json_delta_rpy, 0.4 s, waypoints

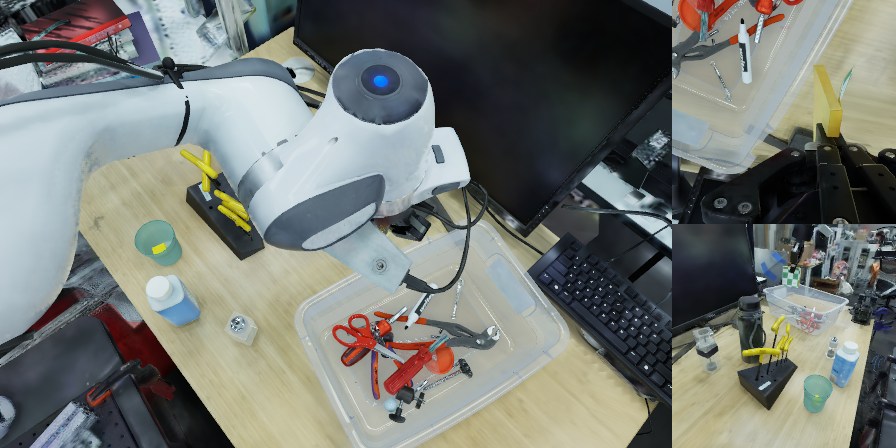R 657 -42 283, 19 5 -98, -29 96 -1, 2. Camera 424 -219 854, 28 35 -89, 78 -62 0

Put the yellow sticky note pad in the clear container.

{"arm": {"position": {"x": 91.2, "y": -94.2, "z": -76.0}, "rotation": {"roll": 0.5, "pitch": -0.4, "yaw": 11.4}, "grip": 0.00}}
